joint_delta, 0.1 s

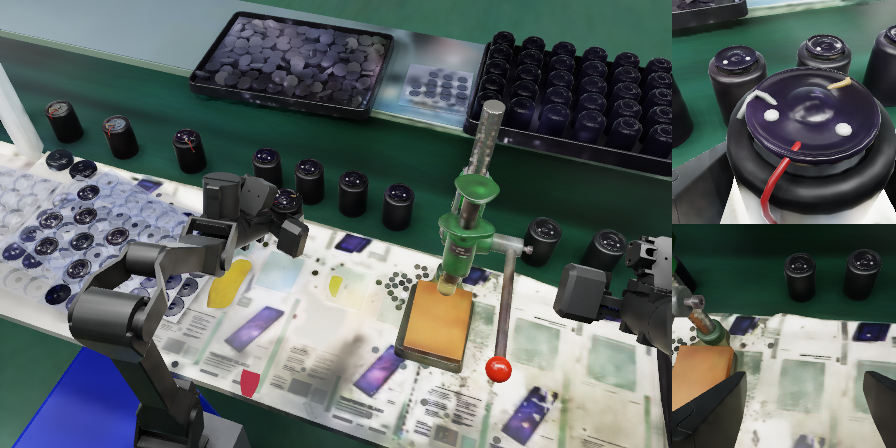R joints 2 62 75 -58 -9 1, 289 -247 292, 70 18 -69, 13 -98 -12, 55. L joints 8 90 39 24 21 11, 426 275 115, 87 -24 -44, -27 -96 -1, 61. Camera -188 -36 891, 61 21 -77, 32 -95 0

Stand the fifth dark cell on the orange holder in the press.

R522453511406454514501 L407444439511489493484
